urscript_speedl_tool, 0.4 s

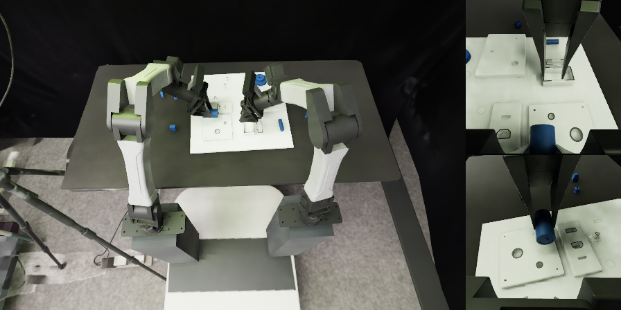R 31 772 559, -81 58 9, 15 5 99, 31. L -96 771 582, 83 56 -4, -2 -4 -100, 29. Camera 830, -1 89 46, 100 1 0

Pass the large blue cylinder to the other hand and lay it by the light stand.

speedl(in_tool([-0.054, -0.016, -0.071, -0.61, 0.02, 0.38]), a=5) # right
rq_move(160) # right
speedl(in_tool([-0.075, -0.018, -0.116, 0.48, 0.01, -0.30]), a=5) # left
rq_move(193) # left
